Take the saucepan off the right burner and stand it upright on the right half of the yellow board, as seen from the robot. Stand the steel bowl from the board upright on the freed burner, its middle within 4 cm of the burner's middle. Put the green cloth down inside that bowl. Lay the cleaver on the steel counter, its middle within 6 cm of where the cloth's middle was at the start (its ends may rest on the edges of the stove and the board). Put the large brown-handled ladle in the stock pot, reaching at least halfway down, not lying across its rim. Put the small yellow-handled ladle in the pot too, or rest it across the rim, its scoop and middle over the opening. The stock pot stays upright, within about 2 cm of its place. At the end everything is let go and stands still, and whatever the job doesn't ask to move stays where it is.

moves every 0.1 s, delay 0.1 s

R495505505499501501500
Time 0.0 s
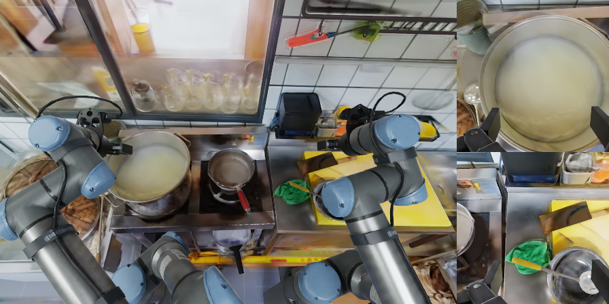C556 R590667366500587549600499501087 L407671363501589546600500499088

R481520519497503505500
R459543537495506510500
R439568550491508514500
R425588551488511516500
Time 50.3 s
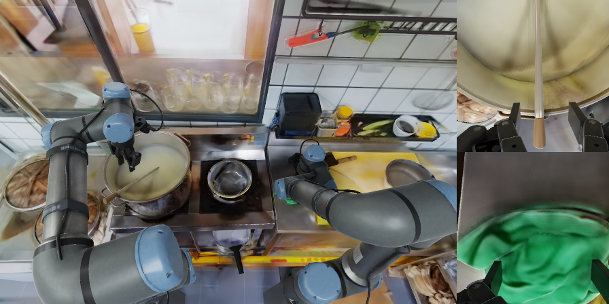C556 R585770378499600500597501523087 L406698364485595474586500449050

R500502499
R500501500500500500492
R500500500501500500492
R500498500500500500483
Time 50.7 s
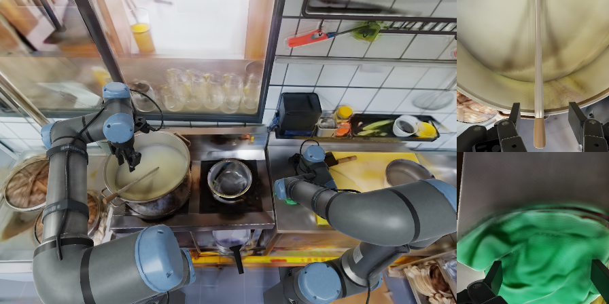C556 R585771377499600500597501523083 L406698364485595474586500449050

R500497500500500500490
R500495500500500500479
R500495501501500500488
R500495500500500500476
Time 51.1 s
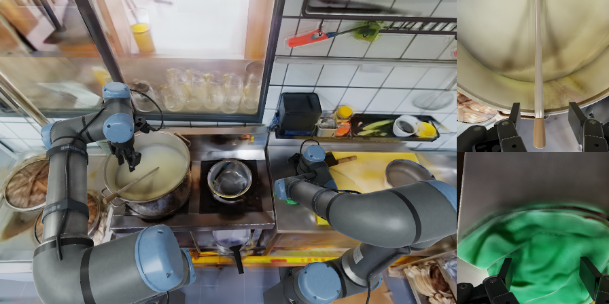C556 R585770377499600500597501523063 L406698364485595474586500449050

R500497500500500499487
R499496500500500500473
R499497500500500500484
R500498500500500500466
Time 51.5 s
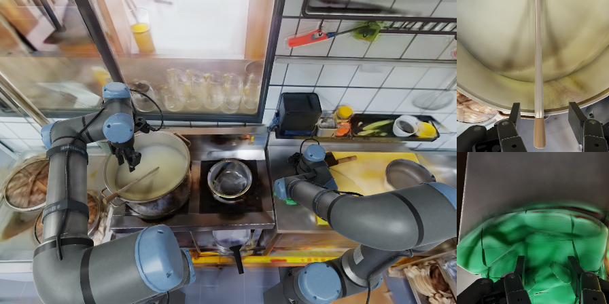C556 R585769377500600500597500523043 L406698364485595474586500449050

R500498501500500500468
R500498501500500500460
R500499501500500500460
R500494501500500500460
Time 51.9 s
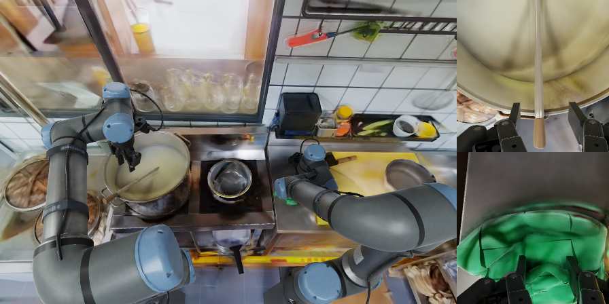C556 R585769377500600500597500523041 L406698364485595474586500449050

R500489501
R500481500
R500478500
R500463501
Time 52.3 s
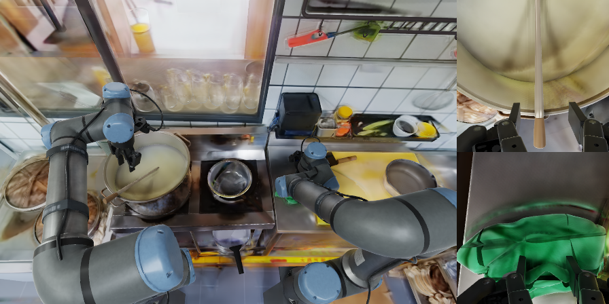C556 R585764377500600500597500523041 L406698364485595474586500449050

R500450501
R484445503
R468451504
R451460507
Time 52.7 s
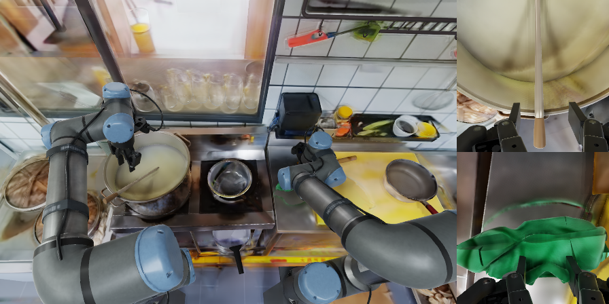C556 R583748378500600500597500523041 L406698364485595474586500449050

R448463507
R445466507
R445466507
R452471506
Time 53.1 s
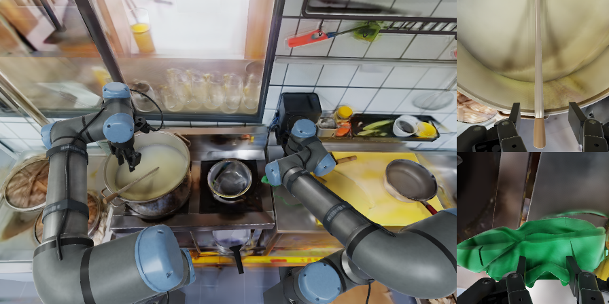C556 R564735380500600500597500523041 L406698364485595474586500449050

R459476506
R477487503
R490495501
R500502499
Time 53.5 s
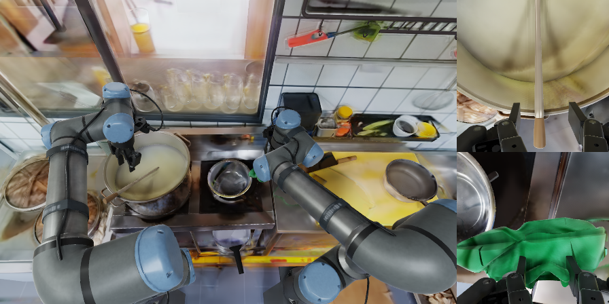C556 R551727382500600500597500523041 L406698364485595474586500449050

R500502499
R500500500
hold
hold
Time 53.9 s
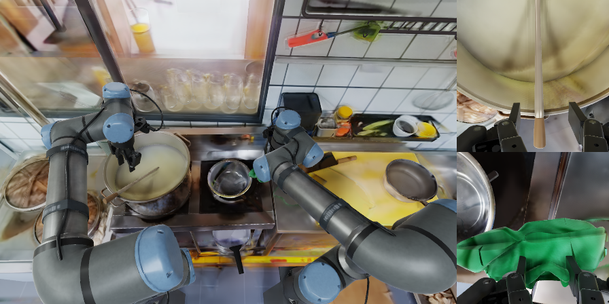C556 R551728382500600500597500523041 L406698364485595474586500449050

hold
hold
hold
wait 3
R475500506
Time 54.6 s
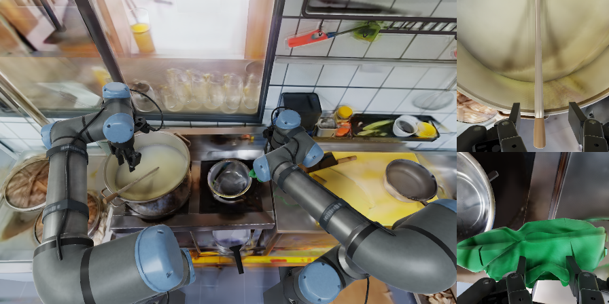C556 R551727382500600500597500523041 L406698364485595474586500449050

R417502514
R361505514
R393505507
R425505498
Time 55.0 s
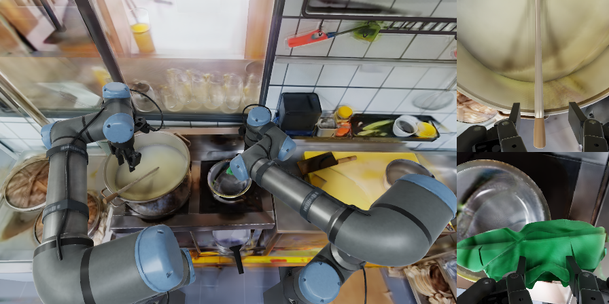C556 R521728385500600500597500524041 L406698364485595474586500449050

R473503498
R478502498
hold
hold
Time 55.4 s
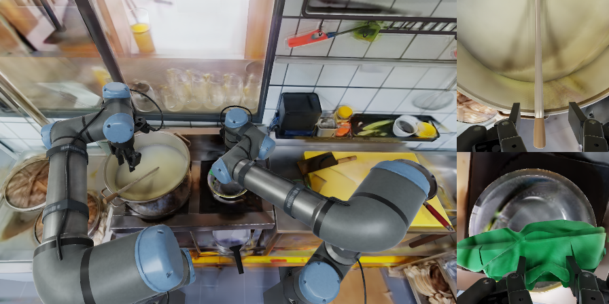C556 R508729385500600500597500523041 L406698364485595474586500449050

hold
hold
hold
hold
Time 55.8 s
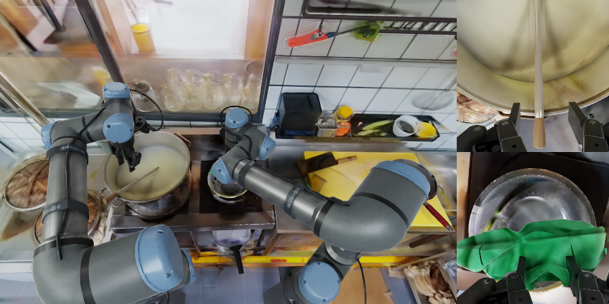C556 R508729385500600500597500523041 L406698364485595474586500449050

hold
hold
hold
hold
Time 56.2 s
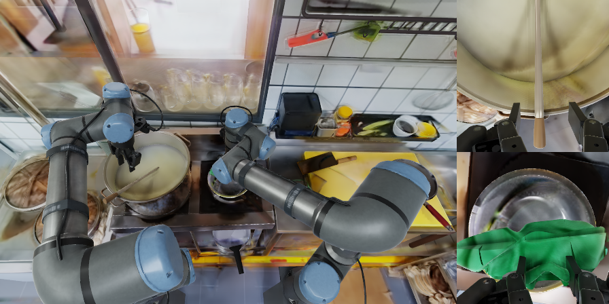C556 R508729385500600500597500523041 L406698364485595474586500449050

R499515501
R498548502
R499577501
R501573499
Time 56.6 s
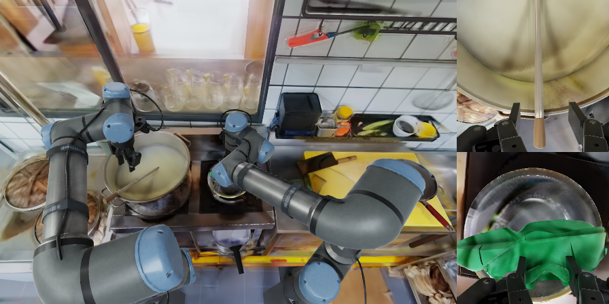C556 R508739385499600500597501523041 L406698364485595474586500449050

R502540498
R501512499
R501502499
hold
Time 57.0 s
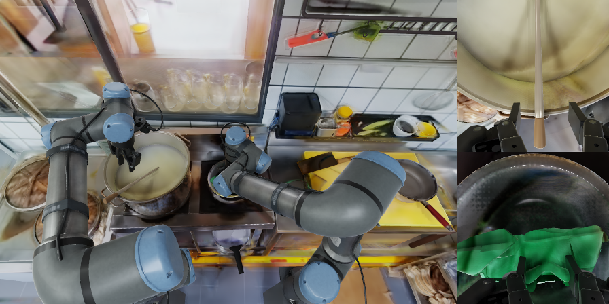C556 R508753385499600500597501523041 L406698364485595474586500449050

hold
hold
hold
hold
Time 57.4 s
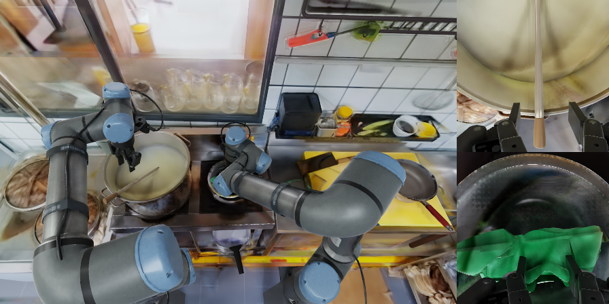C556 R508753385500600500597500523041 L406698364485595474586500449050

hold
hold
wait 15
R500503500
R500507500
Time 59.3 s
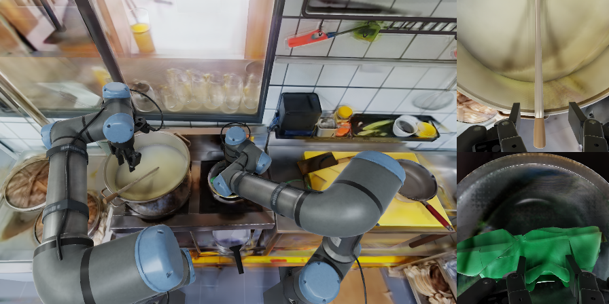C556 R508753385500600500597500523041 L406698364485595474586500449050

R500508500
R500507500
R500504500500500500525
R500502500500500500525
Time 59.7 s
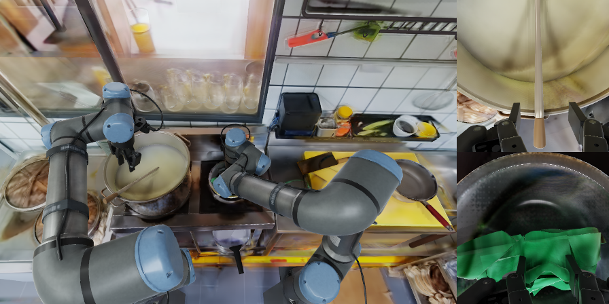C556 R509755385500600500597500523041 L406698364485595474586500449050

R500501500500500500525
R499500500500500500518
R499500500500500500505
hold
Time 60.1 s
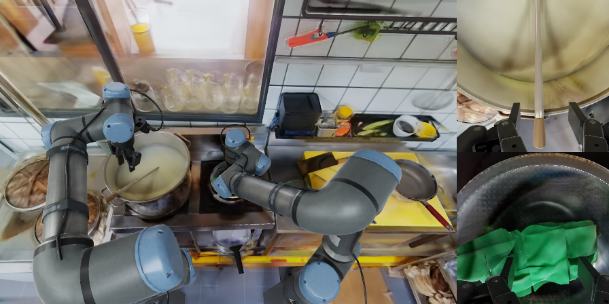C556 R509756384500600499597500523065 L406698364485595474586500449050

hold
hold
hold
hold
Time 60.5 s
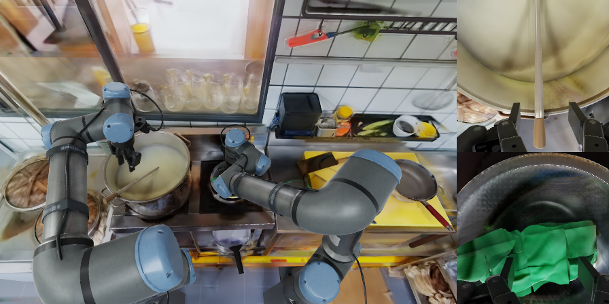C556 R509756384500600500597500523065 L406698364485595474586500449050

hold
hold
R501482500
R501464500
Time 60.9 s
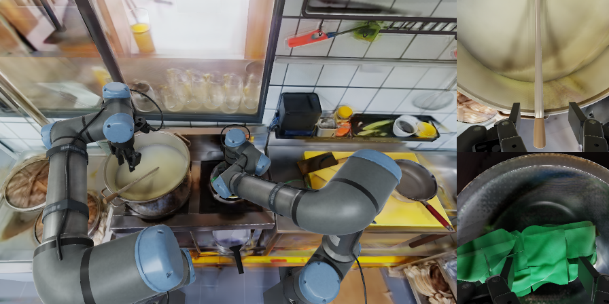C556 R508755384500600499597500523065 L406698364485595474586500449050

R510450499501497500479
R520453497501494500479
R537458493502489499480
R545462492502485499500
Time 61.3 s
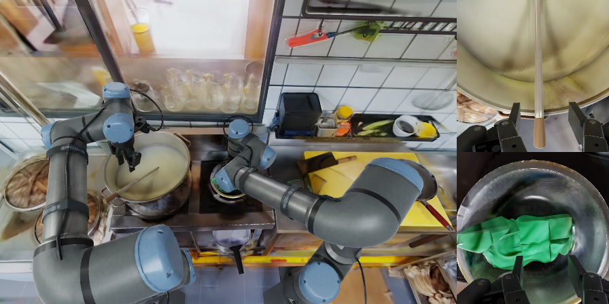C556 R513740384500600500596500528046 L406698364485595474586500449050

R553465490503483498500
R553466490503483498500
R554466489503484498500
R554466489503483499500
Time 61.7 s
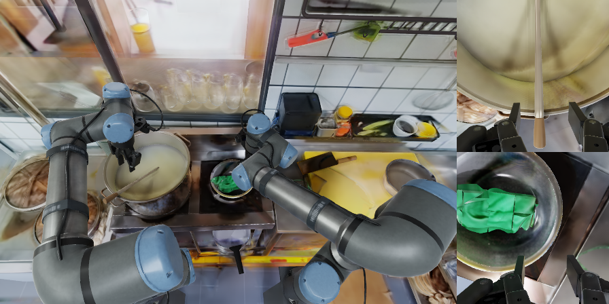C556 R531727380502600504588496547045 L406698364485595474586500449050

R554465489503483499500
R554465489503483499500
R553466489502483498500
R554466489502483498500
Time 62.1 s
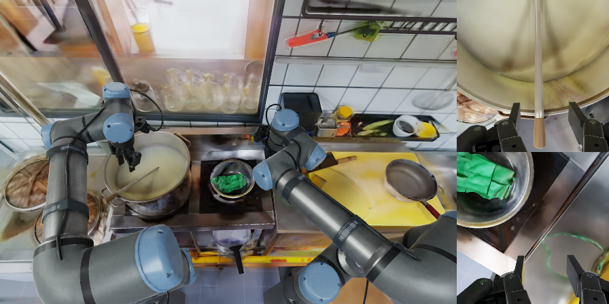C556 R550715377502600508576493564045 L406698364485595474586500449050

R553465490503483498500
R553465490503484499500
R553465490503484499500
R553465490503483499500
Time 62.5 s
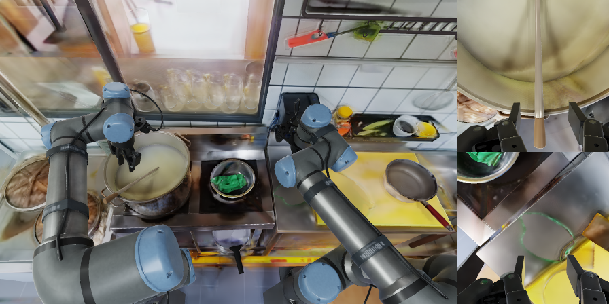C556 R569703373503599511561489578045 L406698364485595474586500449050

R553465490503483499500
R553465489503483498500
R546470491502486499500
R538474492502488499500
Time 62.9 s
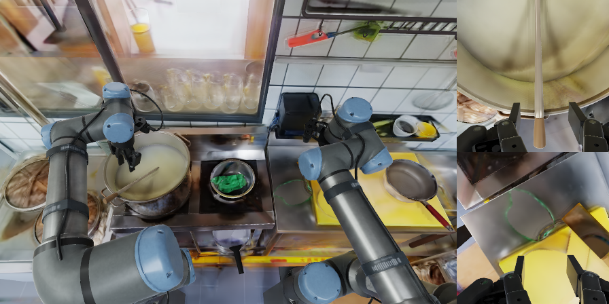C556 R588690370502599515543486589045 L406698364485595474586500449050

R521486496501493500500
R509494497501497499500
hold
hold
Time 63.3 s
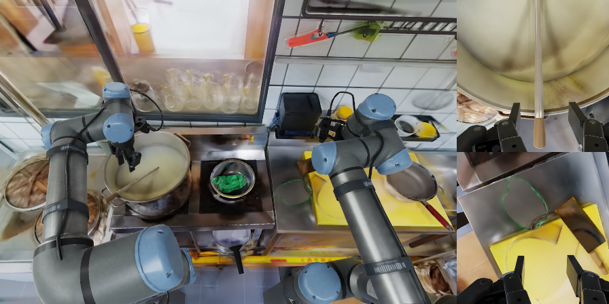C556 R595685369501599517536484592045 L406698364485595474586500449050

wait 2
R501502503
R503506511500497500500
R507512523500494500500
R513520535500491500500
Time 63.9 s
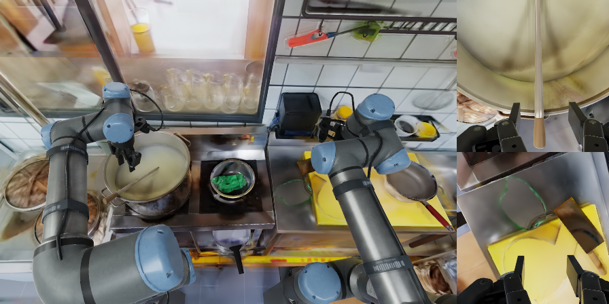C556 R596686371501599517534484593045 L406698364485595474586500449050

R519527545500490500500
R526535551501488500500
R534543555501486500500
R542551555502484500500
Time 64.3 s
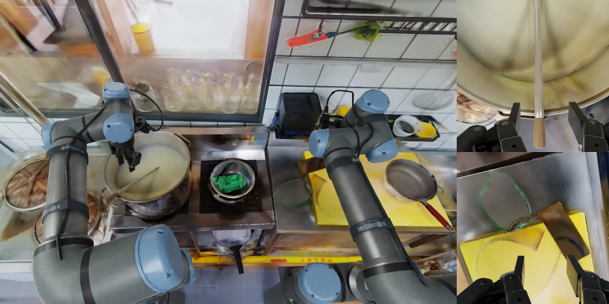C556 R603697387499598518521483596045 L406698364485595474586500449050

R549558554502483499500
R554564549503483499500
R558568543503483499500
R560570534503484499500
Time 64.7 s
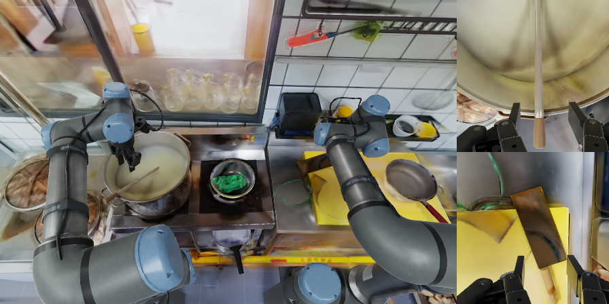C556 R620718405496598520500480598045 L406698364485595474586500449050

R560570527503484498500
R556567518503486498500
R550560512503488498500
R542551506503490499500
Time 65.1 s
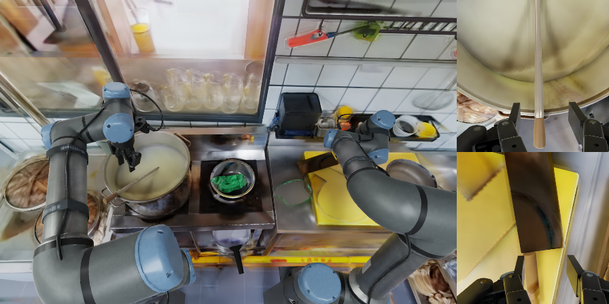C556 R641742415493597523481477595045 L406698364485595474586500449050

R532539503502492499500
R520525501501495499500
R509511501
R502502501
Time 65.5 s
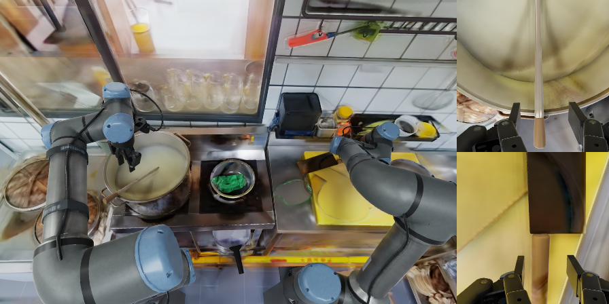C556 R652755416493597524473475593045 L406698364485595474586500449050

hold
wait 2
R500506501501500500494
R500512502501500500494
R500517502500500500494
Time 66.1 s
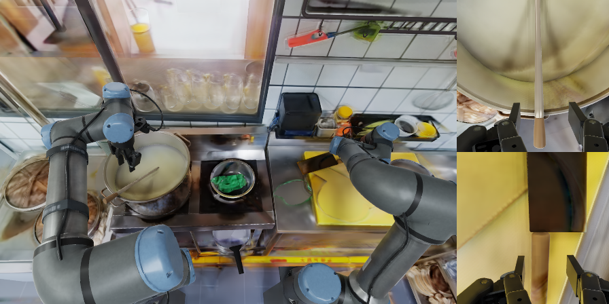C556 R652756416493597525472474593041 L406698364485595474586500449050

R500515501
R499515502
R499515504
R498514502
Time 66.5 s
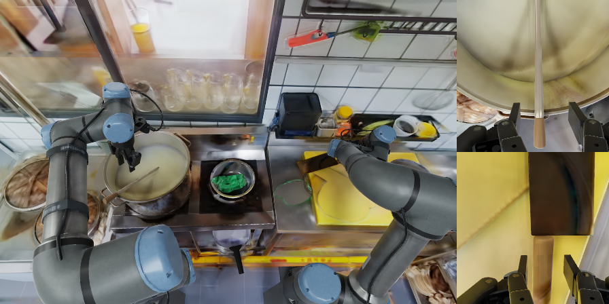C556 R652761417493597525472474593039 L406698364485595474586500449050

R499514502
R498514503
R499514503
R499507502500499500461
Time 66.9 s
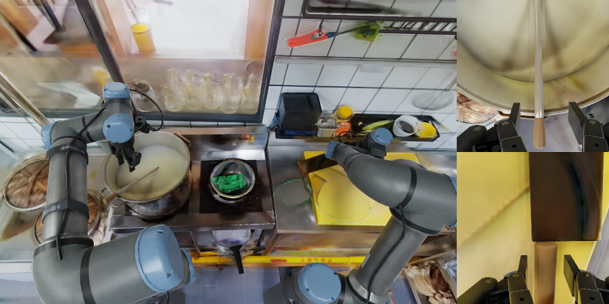C556 R652766418493597525472474593039 L406698364485595474586500449050

R500502500500500500461
R500500500500500500463
R500500500500500501475
R500500500500500500475
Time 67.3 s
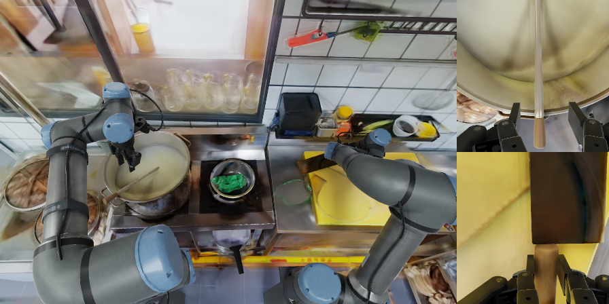C556 R651767418493597525472474593025 L406698364485595474586500449050

R500500500500500500475
hold
hold
hold
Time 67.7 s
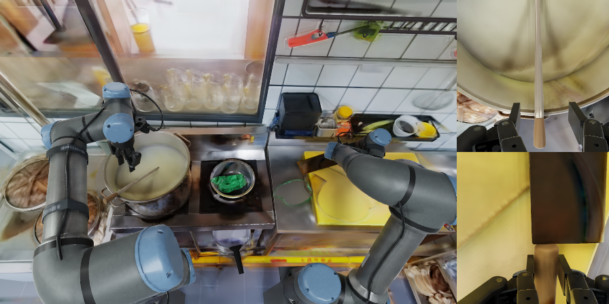C556 R652767418493597525472474593025 L406698364485595474586500449050

hold
R500486496
R502471493
R500455488
R499450486
R490454478501506500490
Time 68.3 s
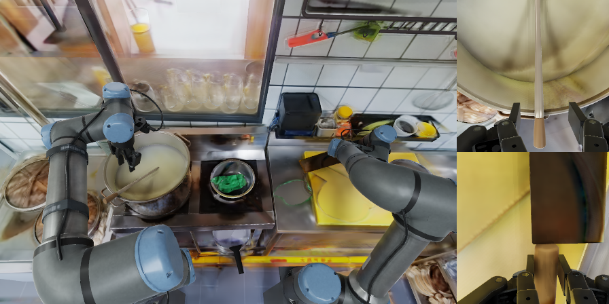C556 R651757415493597524472475593025 L406698364485595474586500449050

R485463471501512500490
R479469463501516500490
R479468463501516500490
R481473467500513500490
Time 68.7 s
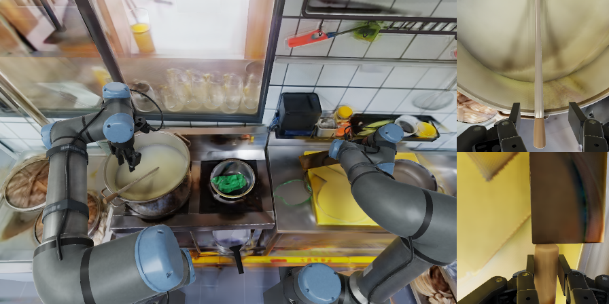C556 R646744404496597526485474595025 L406698364485595474586500449050

R484478473500511500490
R492488485500506500490
R497494493
hold
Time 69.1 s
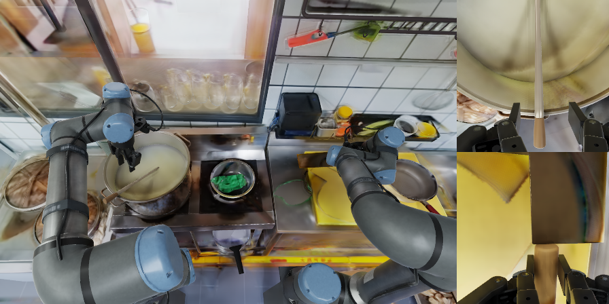C556 R641737396499597526497474596025 L406698364485595474586500449050

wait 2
R499500501
R496501501499501500490
R492502500499503500490
R487505499498505501490
R483506498498507502490
